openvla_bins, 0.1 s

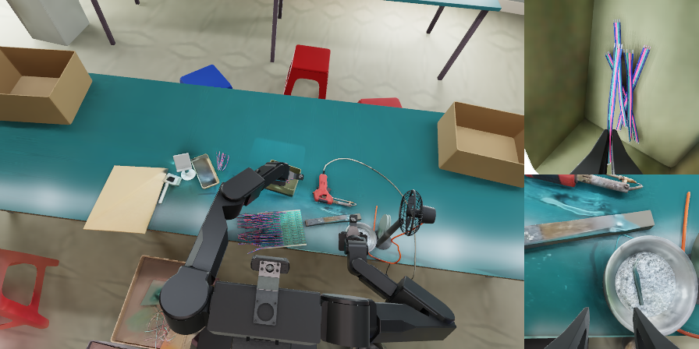R 350 250 1221, 15 -5 99, 99 2 -15, 35. L 71 3 1428, -7 8 99, -16 98 -9, 3. Camera 1269, 2 -52 -86

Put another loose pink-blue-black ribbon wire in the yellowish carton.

128 128 128 128 128 128 90 128 128 128 128 128 128 42
